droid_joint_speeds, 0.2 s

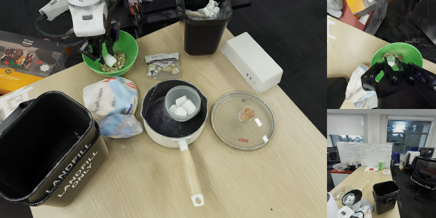R joints -17 18 -16 -148 19 164 -88, 350 -258 42, 0 0 -100, -59 81 0, 36. Camera 848 -225 632, -43 12 -89, 27 96 0

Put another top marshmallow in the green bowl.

[0.15, -0.19, -0.17, -0.04, -0.18, -0.15, 0.16, 0.60]
